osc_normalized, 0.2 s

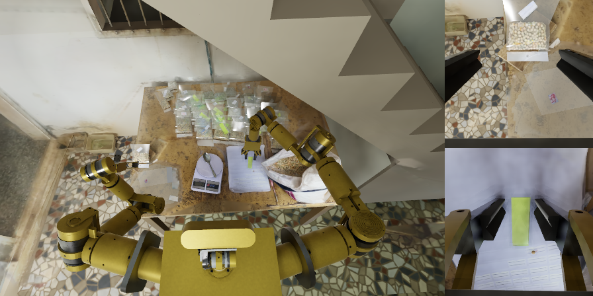R 535 -186 26, 3 -4 -100, -15 -99 3, 39. L 467 480 136, 53 -2 -85, -4 -100 0, 90. Camera -98 -10 1268, 49 -1 -87, -3 -100 -1

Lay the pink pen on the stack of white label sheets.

[-0.003, 0.011, 0.057, 0.000, 0.000, 0.000, 0.11, 0.000, 0.000, 0.000, 0.000, 0.000, 0.000, -1.00]
